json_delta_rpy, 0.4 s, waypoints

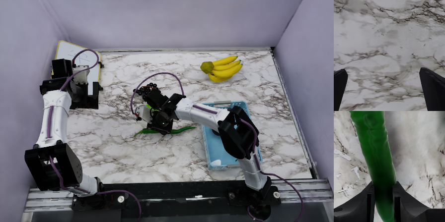R 277 49 39, 6 33 -94, 99 -17 0, 21. L 333 355 173, 45 -2 -89, -3 -100 1, 89. Camera -145 47 964, 49 -2 -87, -3 -100 0

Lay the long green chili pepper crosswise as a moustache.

{"right": {"position": {"x": 2.7, "y": -5.7, "z": -17.4}, "rotation": {"roll": -0.6, "pitch": 0.3, "yaw": -0.2}, "grip": 0.00}, "left": {"position": {"x": -0.3, "y": 0.5, "z": -0.2}, "rotation": {"roll": 0.3, "pitch": 0.2, "yaw": -0.2}}}
